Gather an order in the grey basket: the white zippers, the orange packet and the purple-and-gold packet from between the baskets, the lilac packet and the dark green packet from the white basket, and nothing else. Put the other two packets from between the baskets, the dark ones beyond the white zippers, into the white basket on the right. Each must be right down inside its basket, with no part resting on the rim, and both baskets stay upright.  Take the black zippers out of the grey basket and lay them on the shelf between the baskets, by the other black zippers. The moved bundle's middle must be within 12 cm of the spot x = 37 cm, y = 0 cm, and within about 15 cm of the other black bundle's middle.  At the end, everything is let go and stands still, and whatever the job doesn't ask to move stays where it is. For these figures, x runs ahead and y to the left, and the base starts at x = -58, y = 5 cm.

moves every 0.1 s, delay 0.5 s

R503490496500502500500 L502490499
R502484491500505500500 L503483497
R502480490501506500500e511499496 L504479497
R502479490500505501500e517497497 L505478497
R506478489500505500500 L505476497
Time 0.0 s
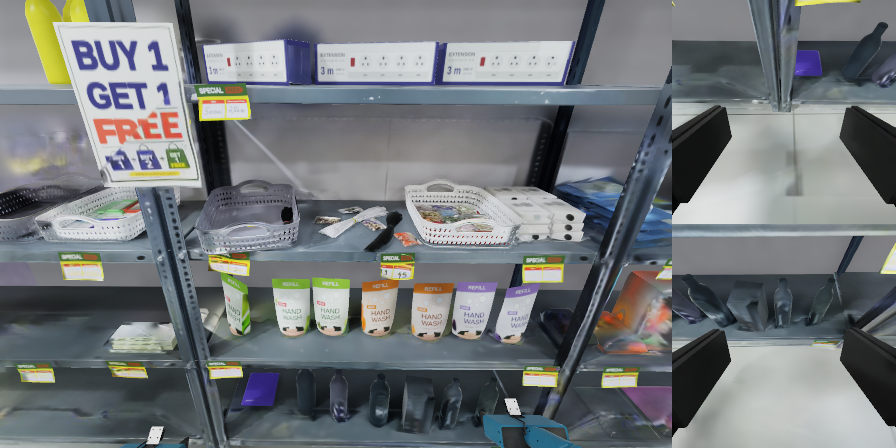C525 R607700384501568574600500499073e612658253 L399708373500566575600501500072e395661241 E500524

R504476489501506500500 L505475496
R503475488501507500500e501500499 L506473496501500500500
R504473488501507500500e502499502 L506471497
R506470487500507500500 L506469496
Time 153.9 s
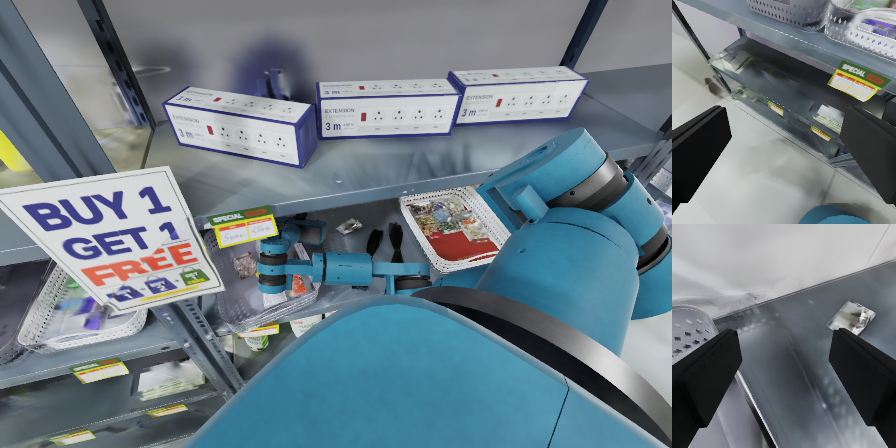C546 R479668415513559579598502482058e540642346 L357665261442562552567500575072e375636153 E451546

R511505506500506500500
R511505506500506500500
R511505506499506500500
R512505507499506500500
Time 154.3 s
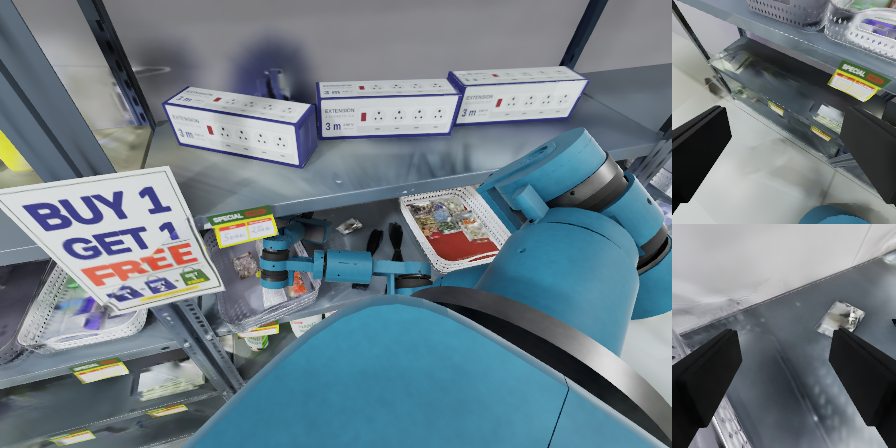C546 R484669418519559578597502474058e541642347 L357665261442562552567500575072e375636153 E451546

R512504507499506501500
R511504507498506501500
R511505506498506500500
R511505506498507501500
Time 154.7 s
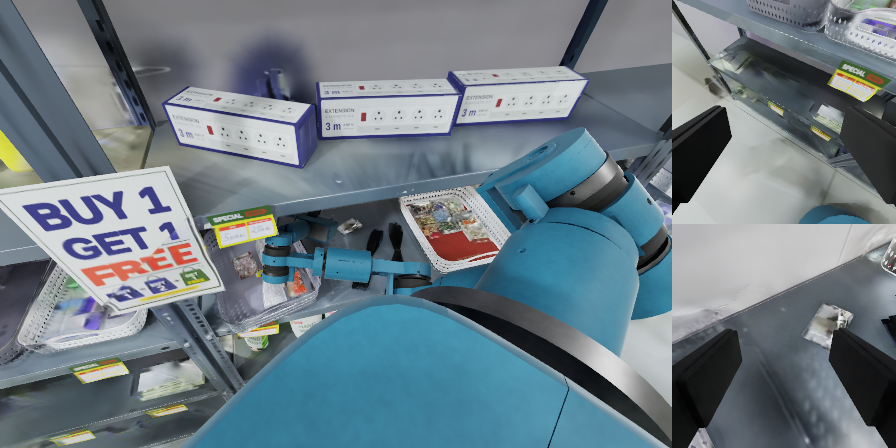C546 R490671421527559576594502465058e540642347 L357665261442562552567500575072e375636153 E451546

R511505506497508502500
R511504507497507502500
R511504507497507501500
R511505506496508502500
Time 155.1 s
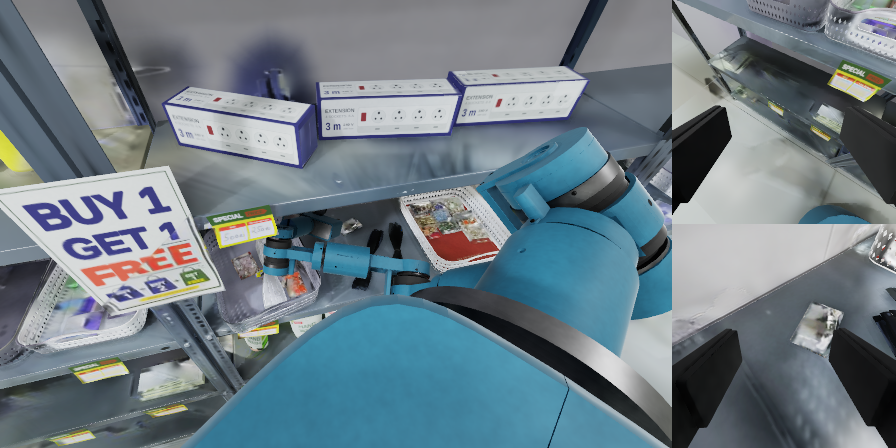C546 R494673423532561572591502458058e540642348 L357665261442562552567500575072e375636153 E451546

R510505506496508503500
R509504506496507503500
R509503505497506502500
R507503504498505502500
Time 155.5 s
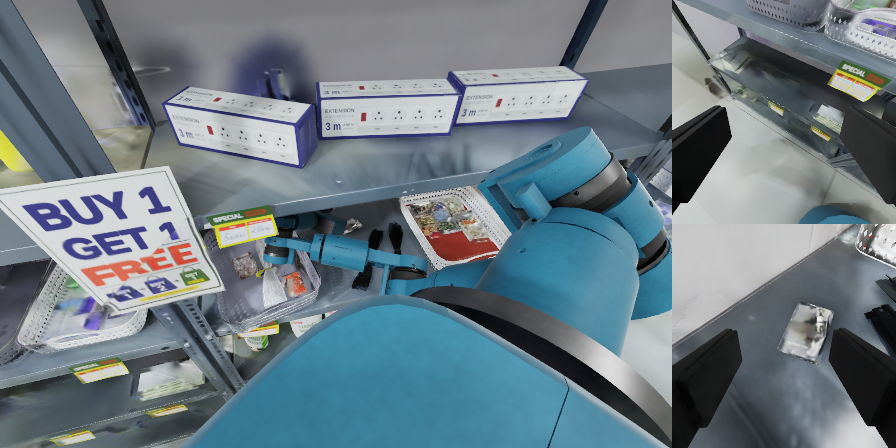C546 R499676426538565566586502449058e538641349 L357665261442562552567500575072e375636153 E451546

R506503504497505502500
R506502504497505502500
R505502503497505502500
R505502503497505502500
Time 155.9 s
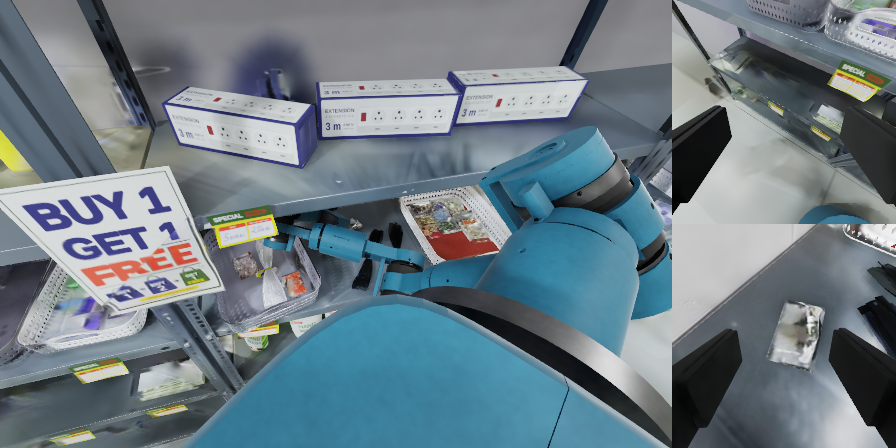C546 R503678428543571557579502439058e536639352 L357665261442562552567500575072e375636153 E451546

R505502503498504502500
R504502502498504502500
R504502502498503502500
R503501502499503502500
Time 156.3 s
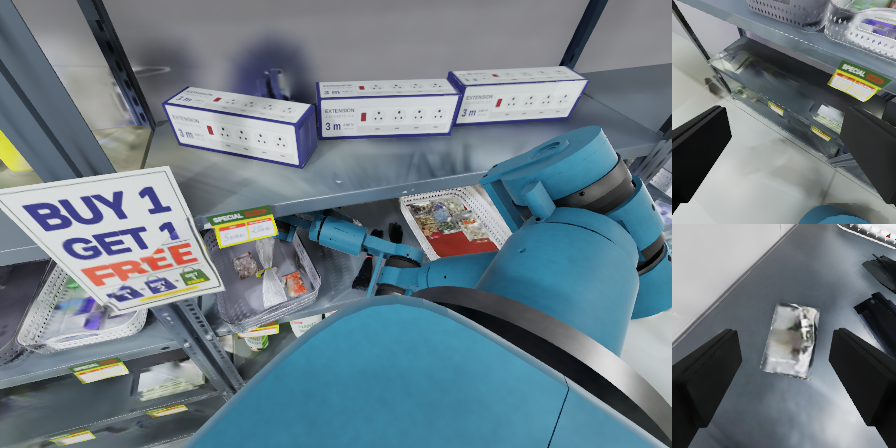C546 R506680429544574550574501433058e535638354 L357665261442562552567500575072e375636153 E451546

R503501502499503502500
R502501502498503502500
R503501502498502501500
R502500502499502501500
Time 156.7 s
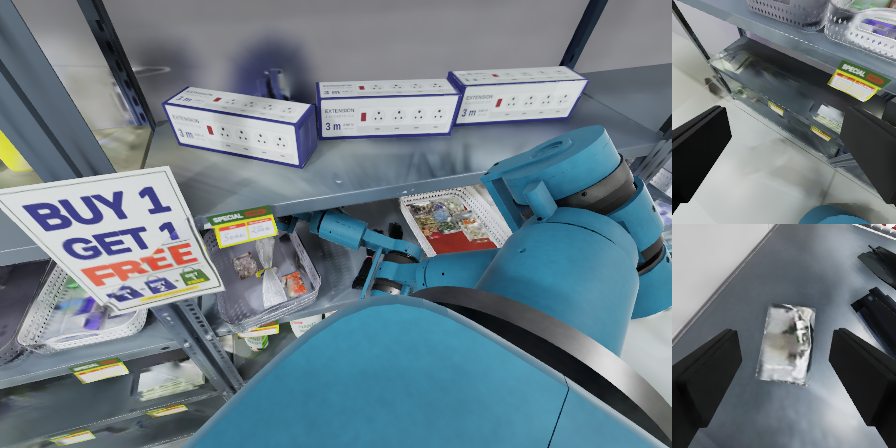C546 R508680430545577545570501429058e534636355 L357665261442562552567500575072e375636153 E451546

R502501501499502501500
R502501501499502501500
R502501501499502501500
R502500501499502501500
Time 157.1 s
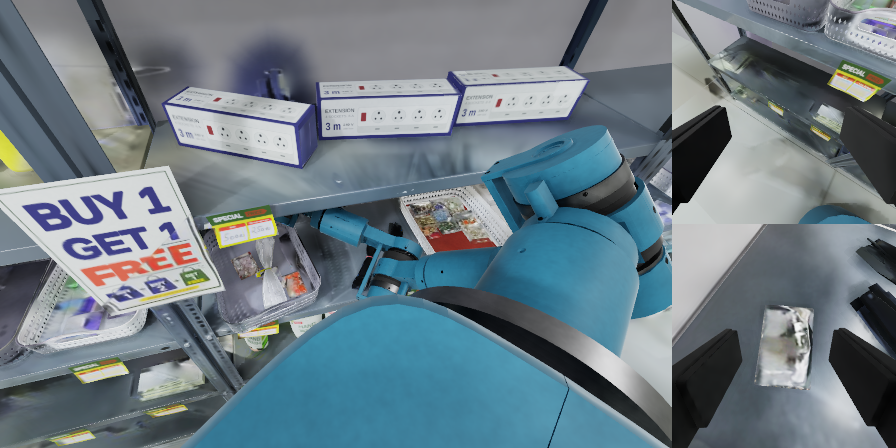C546 R509681431544579542568501426058e534636356 L357665261442562552567500575072e375636153 E451546

R502500501499502501500
hold
R501500501500501501500
R501501501499502502500
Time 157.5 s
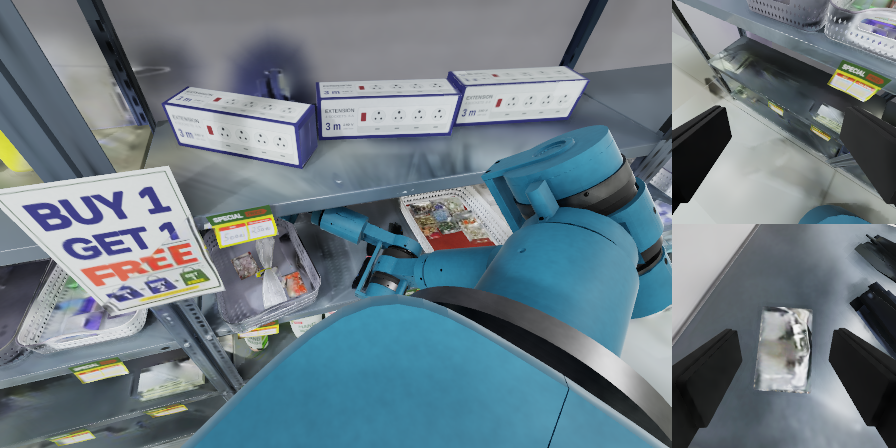C546 R509682431544580539565501424058e534635357 L357665261442562552567500575072e375636153 E451546

R502501501
R502500501499502501500
R502501501
hold
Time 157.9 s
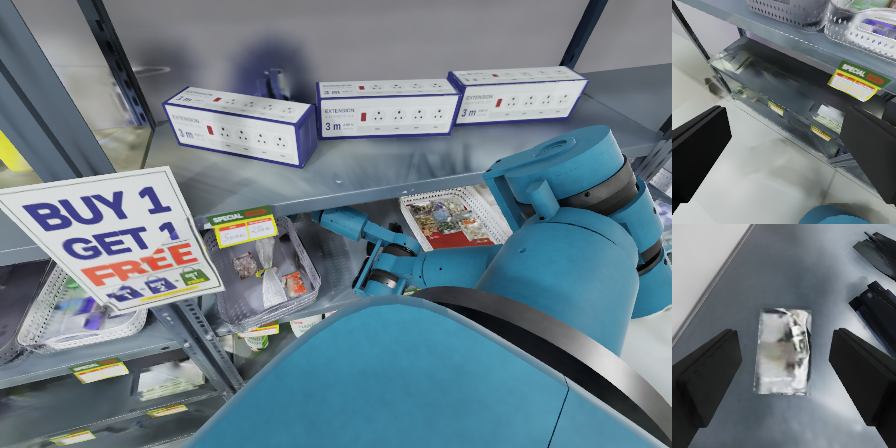C546 R510682432544581538564501423058e534635358 L357665261442562552567500575072e375636153 E451546

hold
hold
hold
R500501501500501501500
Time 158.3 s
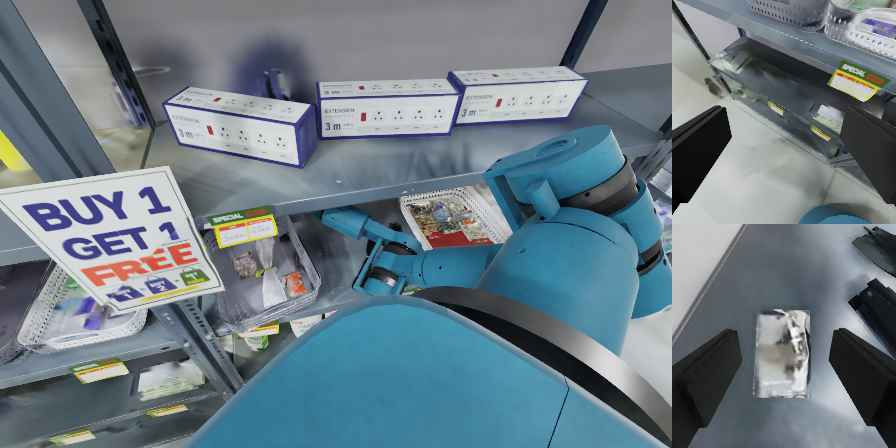C546 R511682432544583536562501422058e534634359 L357665261442562552567500575072e375636153 E451546

hold
R500502500
R500503500
R500502501
R500502501499501500500
R500503500
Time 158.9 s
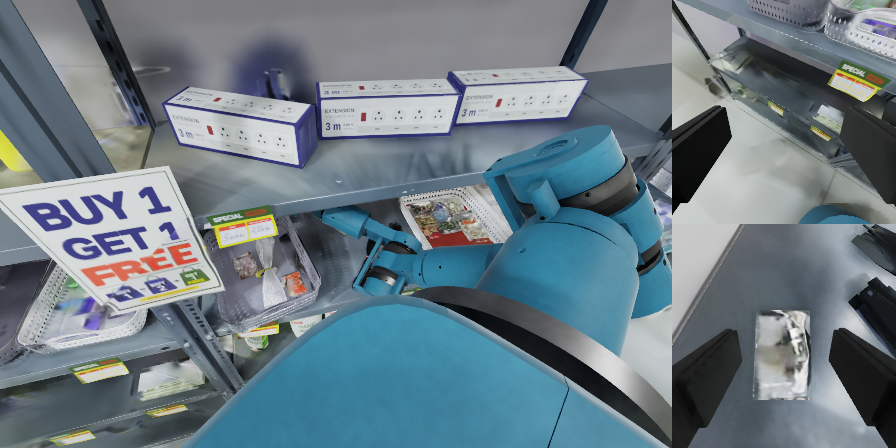C546 R511683432544583535561501421058e534634359 L357665261442562552567500575072e375636153 E451546

R500502501
R500502501
R500503500
R500503500500501501500
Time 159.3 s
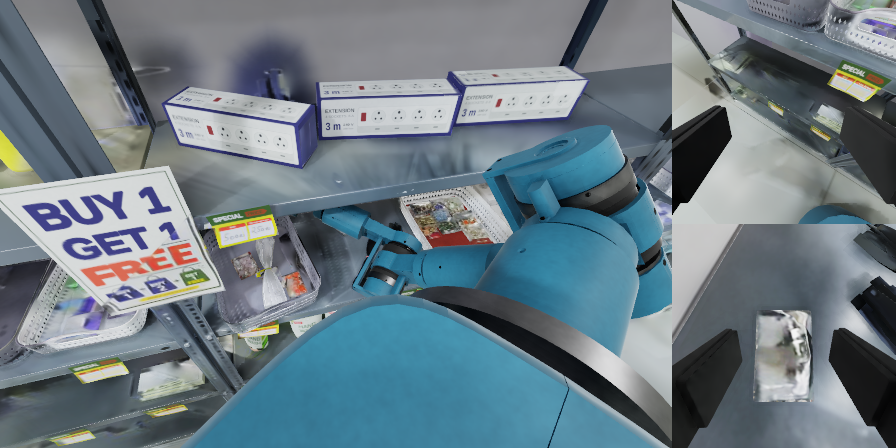C546 R511684432544583534561500421058e534634359 L357665261442562552567500575072e375636153 E451546

R500502500
R500502501
R500503501
R500503501499501501500
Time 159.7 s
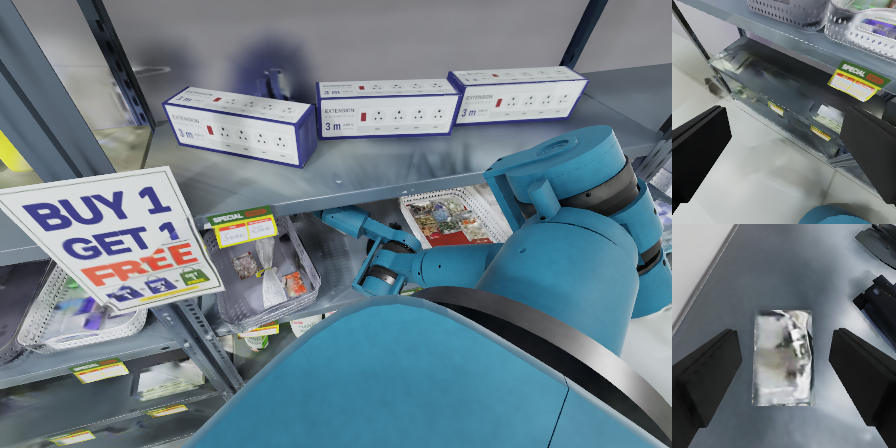C546 R511684433544583534561501420058e534634359 L357665261442562552567500575072e375636153 E451546

R500502500
R500502500
R500502501
R500503501
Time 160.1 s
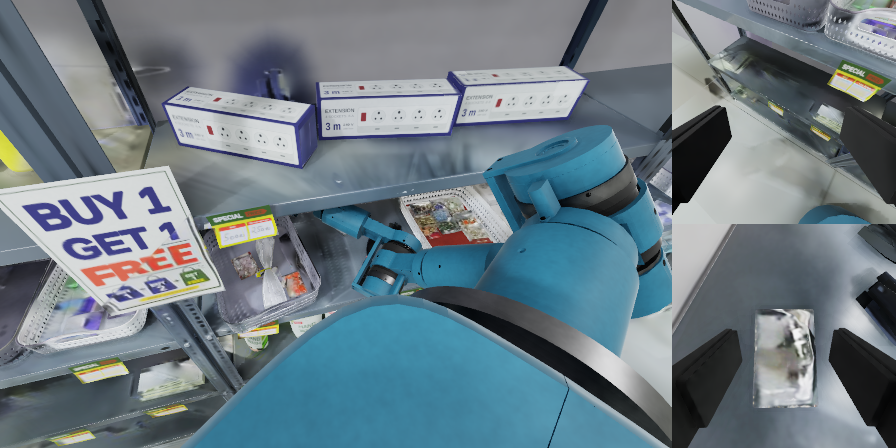C546 R511685433544583534560501420058e534634359 L357665261442562552567500575072e375636153 E451546

R500503500
R500502500
R500502500
R499503500
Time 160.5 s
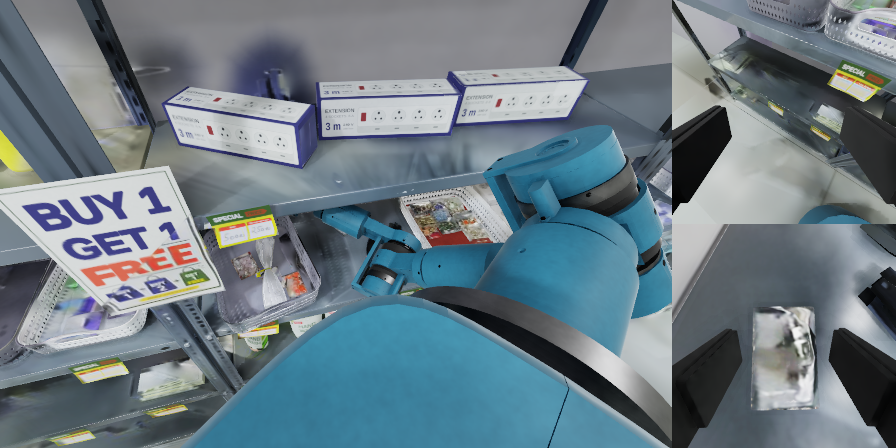C546 R511686433543584533560500420058e534634359 L357665261442562552567500575072e375636153 E451546

R499503500
R500502500
R500502500
R500502500
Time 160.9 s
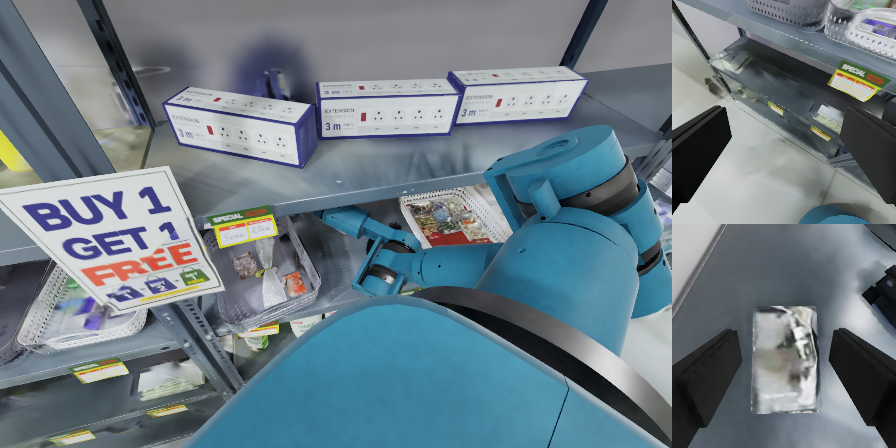C546 R511687433543584533560501420058e534634359 L357665261442562552567500575072e375636153 E451546

R500503500
R500503500
R500502500
R500502500
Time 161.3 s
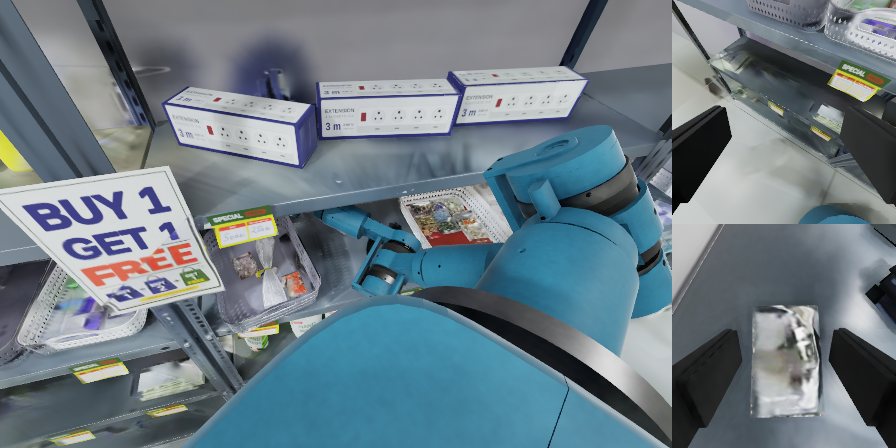C546 R511688434543584533560501420058e534634359 L357665261442562552567500575072e375636153 E451546

R500502500
R500503500
R499503500
R500503500
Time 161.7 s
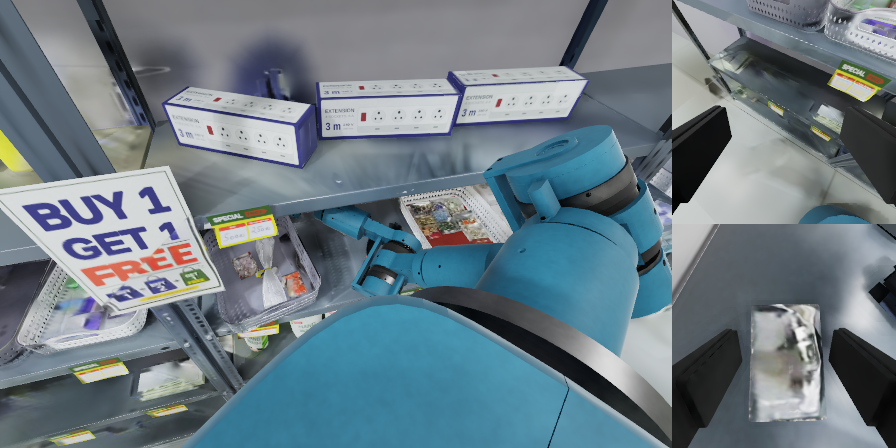C546 R512689434544584533559501420058e534634359 L357665261442562552567500575072e375636153 E451546

R500502500
R500502500
R500503500
R500503500
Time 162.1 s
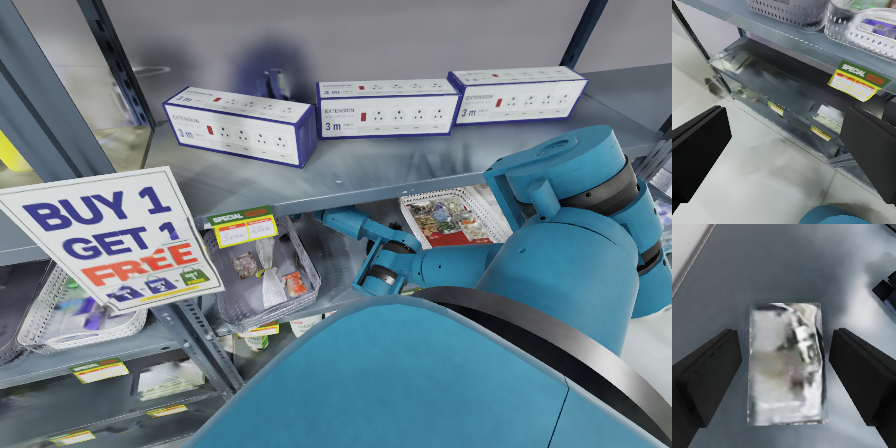C546 R512690434544584533559501420058e534634359 L357665261442562552567500575072e375636153 E451546

R500500500
hold
hold
hold
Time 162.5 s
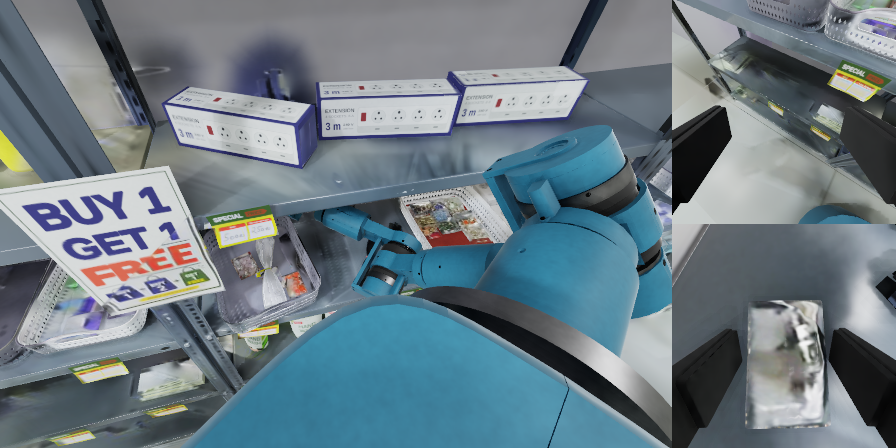C546 R512690434544584533560501420058e534634359 L357665261442562552567500575072e375636153 E451546

R500499500
hold
R500500500500500500464
R500500500500500500464
R499500500500500500476
R500500500500500500479
R500500500500500500479
R500500500500500500480
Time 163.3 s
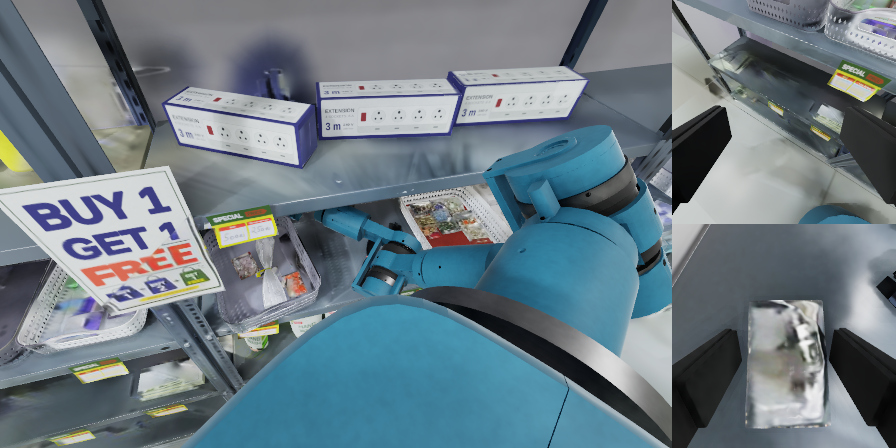C546 R512690433544584533560500420047e534634359 L357665261442562552567500575072e375636153 E451546

R504491498502502498490
R508482497504503495490
R516470494506505491490
R522460492507507489490
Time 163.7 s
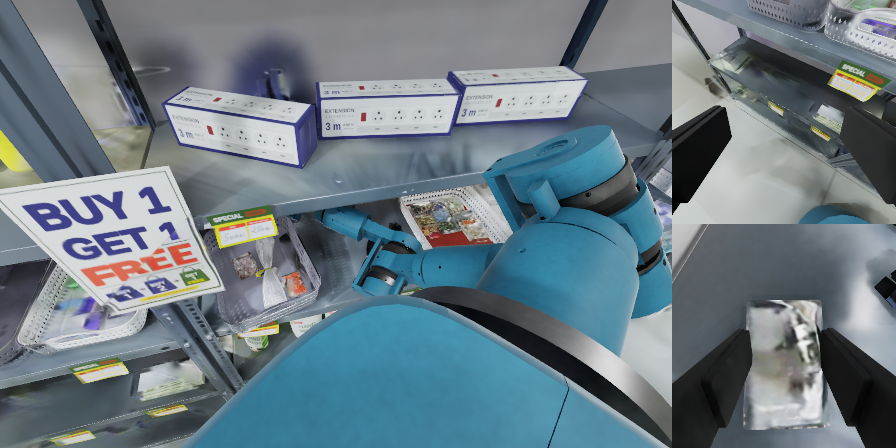C546 R512690433544584533560500420043e534634359 L357665261442562552567500575072e375636153 E451546

R525459491507507489490
R528461491507507489490
R530470491506506490490
R530477492504505493490
R517488496502502496490
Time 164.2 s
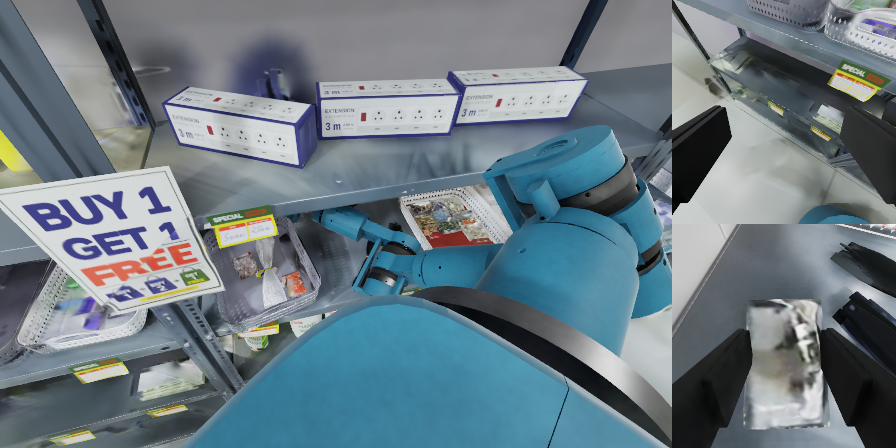C546 R517681431554577535554500416043e534634359 L357665261442562552567500575072e375636153 E451546

R504497499
hold
hold
hold
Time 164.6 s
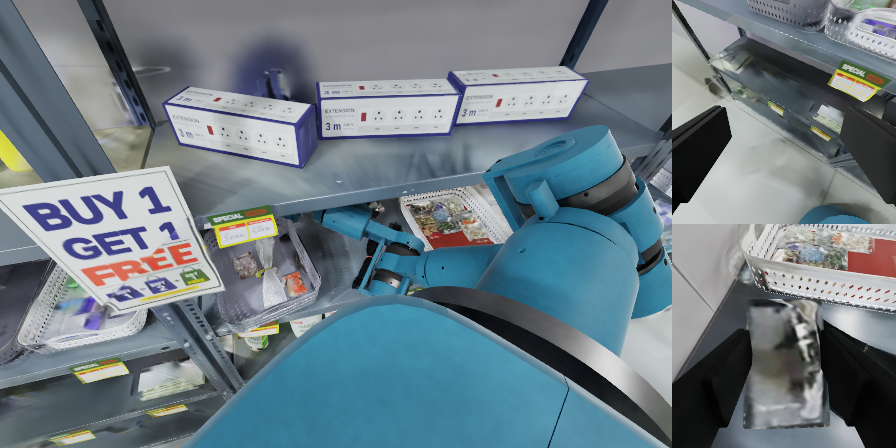C546 R530665426569564535545500411043e536635359 L357665261442562552567500575072e375636153 E451546

R506499499
R512498497500501500490
R514498497
R513498497501501499490
R514498497
R514499496500501500490
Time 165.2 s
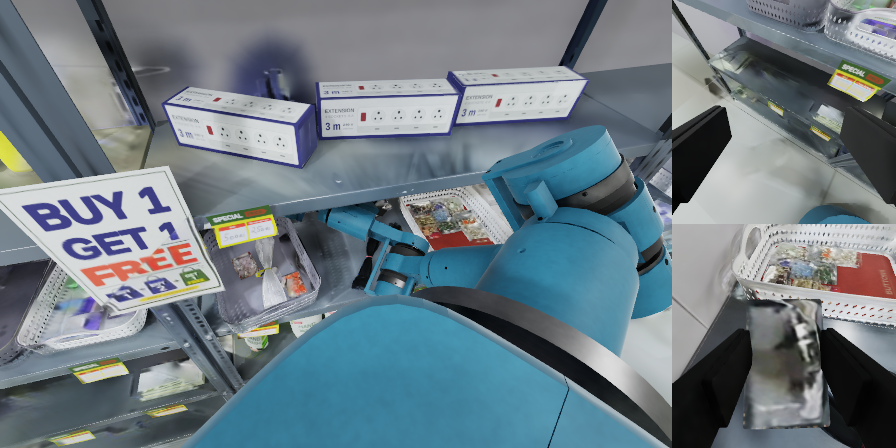C546 R532664426570562535545500411043e539636359 L357665261442562552567500575072e375636153 E451546

R514500496500502500490
R514500497
R514500497500501500490
R514500497500502500490
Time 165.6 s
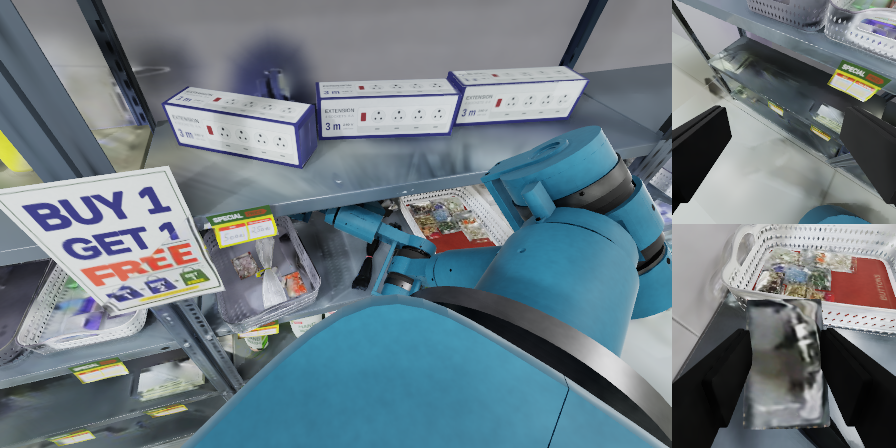C546 R538663424571561535544501410043e544637359 L357665261442562552567500575072e375636153 E451546

R514500496
R514500496500502500490
R514500497500503500490
R514500497
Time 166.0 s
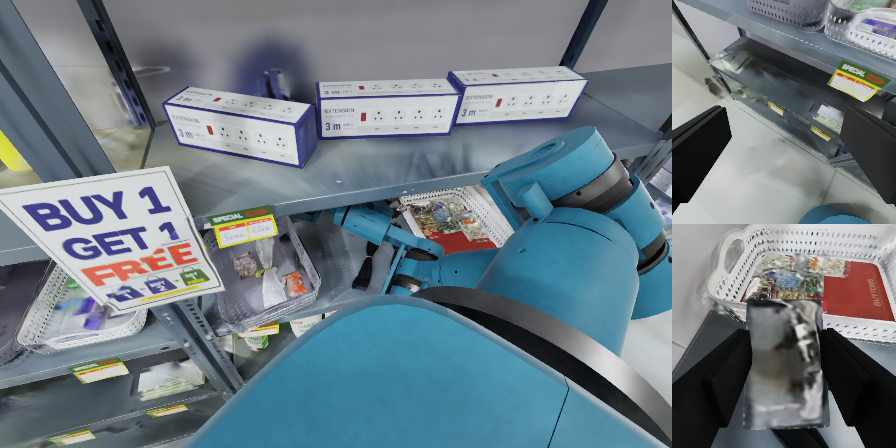C546 R543663423571562534542501409043e548639358 L357665261442562552567500575072e375636153 E451546

R514500496500502500490
R514500496500503500490
R513499496500503500490
R514499496500503500490
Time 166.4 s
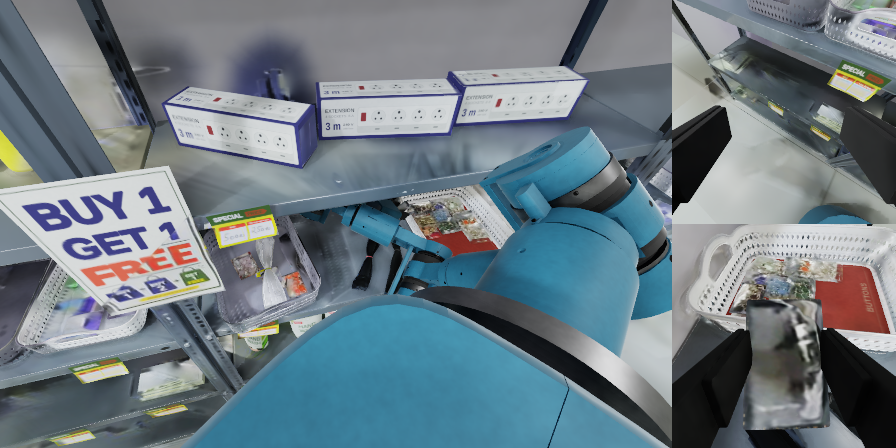C546 R549663421572562531539500408043e552640357 L357665261442562552567500575072e375636153 E451546

R514500496500503500490e505504495
R514500497500503500490e504504494
R513500496500503500490
R514500496500503500490
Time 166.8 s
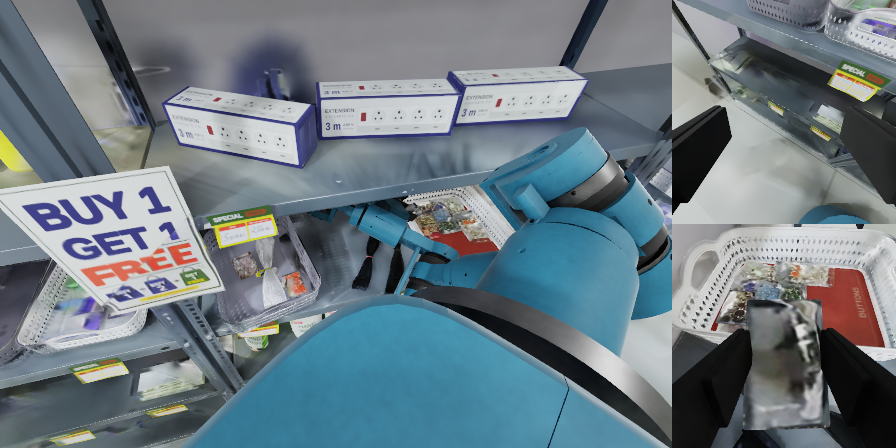C546 R555663420573562528536500407043e556641357 L357665261442562552567500575072e375636153 E451546

R514500496500503500490
R513499496500504500490
R513500496500504500490
R514501496500504501490
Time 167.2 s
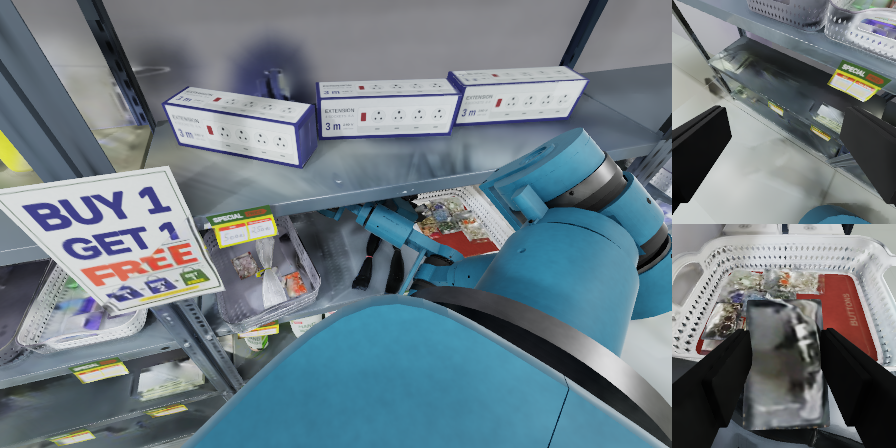C546 R561663418575562525531501405043e559642356 L357665261442562552567500575072e375636153 E451546

R514501496500504501490
R514501496500504500490
R513502496500504501490e502504494
R513504496499504502490e502504493
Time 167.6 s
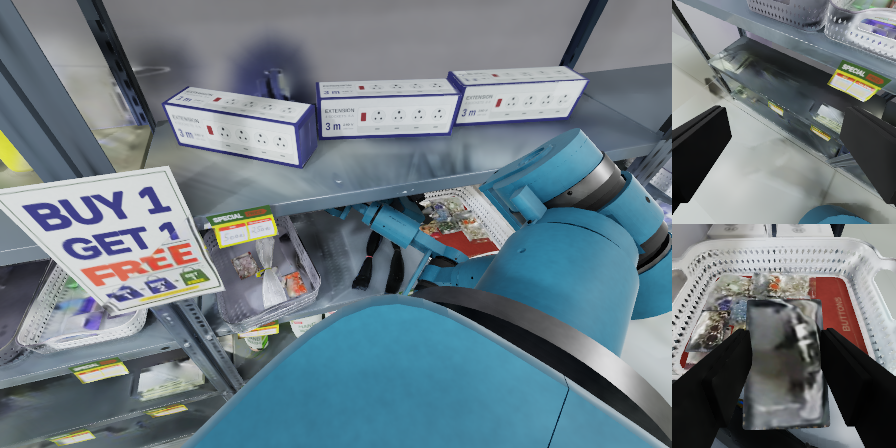C546 R566663416576562521527500404043e561642355 L357665261442562552567500575072e375636153 E451546

R513505495499504502490
R513504495500503501490
R512506495500504502490
R511507495499504503490
